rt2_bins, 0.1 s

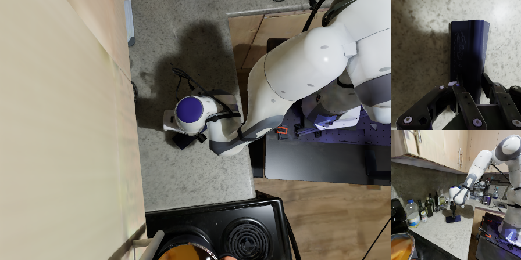R 497 125 48, 0 0 -100, -70 71 0, 34. Camera 474 272 1036, 1 -15 -99, -100 -5 0

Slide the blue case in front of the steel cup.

0 128 128 128 128 128 128 255
